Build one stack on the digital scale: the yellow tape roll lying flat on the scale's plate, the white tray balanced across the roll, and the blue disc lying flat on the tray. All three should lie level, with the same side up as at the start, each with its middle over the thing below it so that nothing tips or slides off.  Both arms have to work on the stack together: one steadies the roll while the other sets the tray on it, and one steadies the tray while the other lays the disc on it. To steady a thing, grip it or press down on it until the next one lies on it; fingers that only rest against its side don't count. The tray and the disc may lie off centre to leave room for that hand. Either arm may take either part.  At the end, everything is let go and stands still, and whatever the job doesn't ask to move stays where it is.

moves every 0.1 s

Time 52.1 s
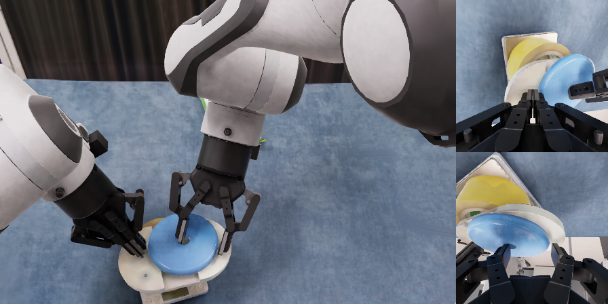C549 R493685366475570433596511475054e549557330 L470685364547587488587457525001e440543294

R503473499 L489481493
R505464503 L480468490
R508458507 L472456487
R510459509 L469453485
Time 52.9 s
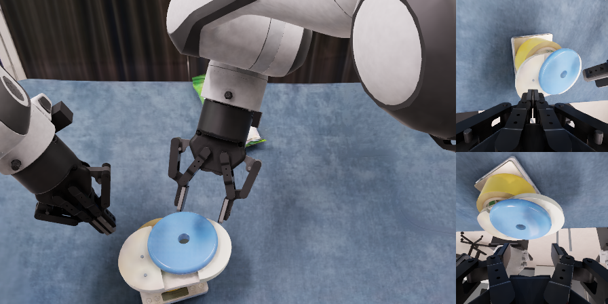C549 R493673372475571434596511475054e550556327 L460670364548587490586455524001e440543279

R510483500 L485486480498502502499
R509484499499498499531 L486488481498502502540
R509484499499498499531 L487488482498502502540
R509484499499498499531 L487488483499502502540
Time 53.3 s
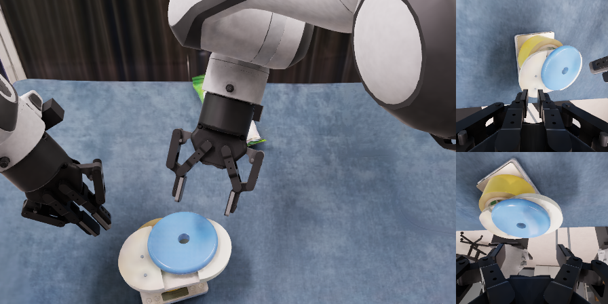C549 R494671374475571434596511475074e550556327 L458668363548587489586455523020e440543276

R509484499499499500518 L487487483499501502540
R509485499499499500505 L488487483499501502540
R509487497 L490489484499501502540
R508488496 L492492484499502502534
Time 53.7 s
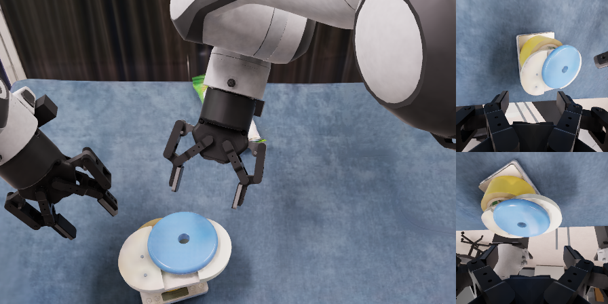C549 R494670375475571434596511475085e550556327 L456666363548587490586455523069e440543274

R508489494 L493494484498502502522
R507489494 L493495484498502502510
R507489494 L493495484
R507490495 L494495487
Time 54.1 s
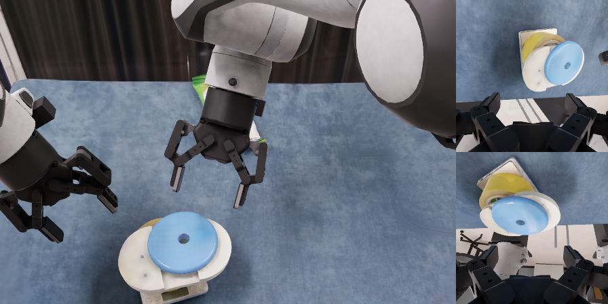C549 R495669374475570433596511475085e551555327 L455666361547587487587456523085e440543272

R505492497 L496496491
R503495497 L498497494
R501498497 L500499498
R500501497
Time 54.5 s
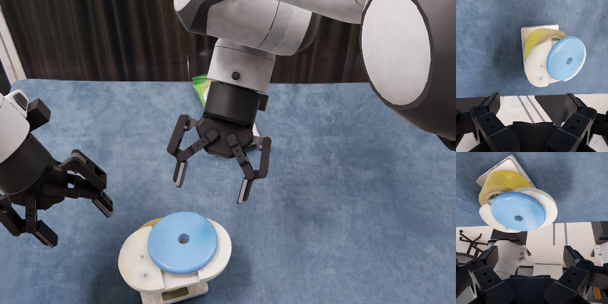C549 R496667374475570433596511476085e551555326 L454665359546588488587457523085e440544269

R500503496
R500503497 L501502502
R500502499 L501502502
L501502502
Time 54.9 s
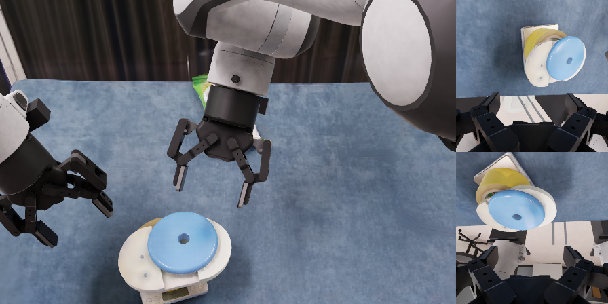C549 R496667373476570432597510476085e551554326 L454665358546588488587457523085e441544268

R500501502 L501502502
R500501502 L501502502
R499501502 L501502502
L501502502
L501501502
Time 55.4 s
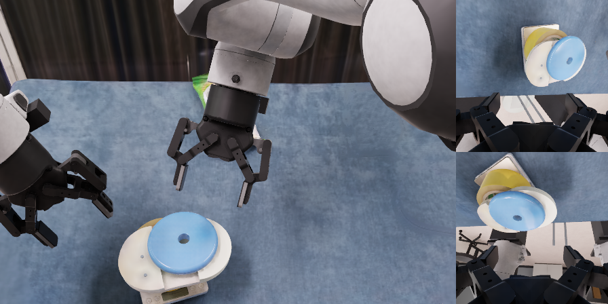C549 R496667373476570433596510476085e551554326 L454665358546588488587457523085e441544268

L501501502
L500500503
L500500503
L500499503
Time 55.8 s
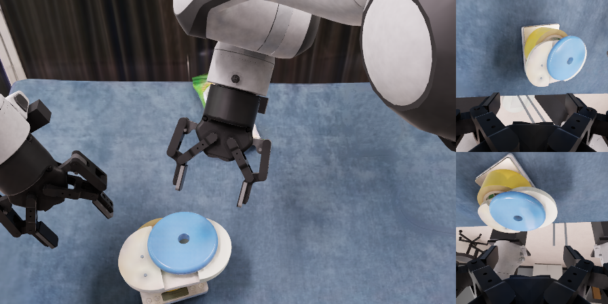C549 R496667374476570433596510476085e551554326 L454665358546588487587457523085e440544269

L500499502
hold
hold
hold
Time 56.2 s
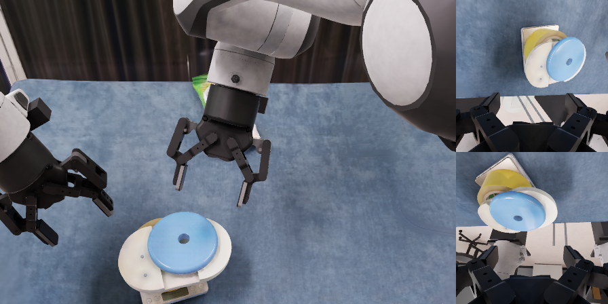C549 R496667374476570433597511476085e551554326 L454665359546588487587457523085e440544270

hold
hold
hold
hold
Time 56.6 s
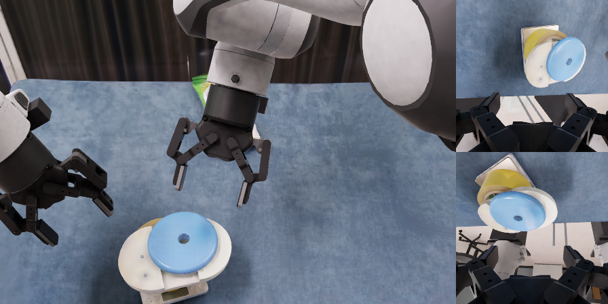C549 R496667374476570433597511476085e551554326 L454665359546588487587457523085e440544270

hold
hold
hold
hold
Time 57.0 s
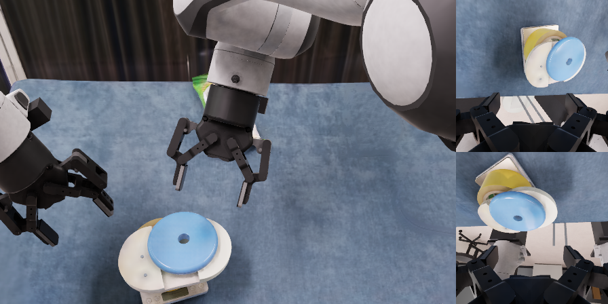C549 R496668373476570433597511476085e551554326 L454665359546588487587457523085e440544270

hold
hold
hold
hold
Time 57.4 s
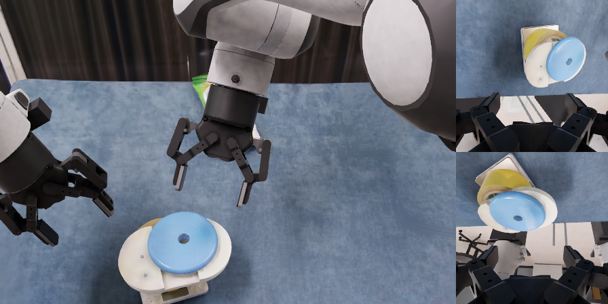C549 R496668373476570433597511476085e551554326 L454665359546588487587457523085e440544270

done
